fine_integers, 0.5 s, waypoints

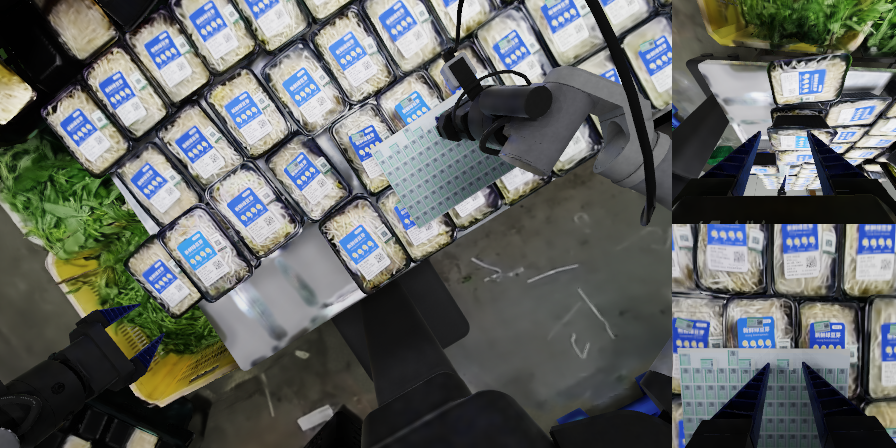R 425 -378 114, 35 2 -94, 4 -100 0, 47. L 401 327 216, 1 -29 -96, 100 4 0, 70. Camera 428 -110 828, -10 7 -99, -54 -84 0
42458,-37800,11448,-30835,-565,-5500,4739,40143,32728,21595,20258,20997,-2948,6968

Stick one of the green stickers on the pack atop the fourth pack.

42295,-37833,11208,-30818,-592,-5456,4698,40175,32730,21619,20268,20992,-2955,6952
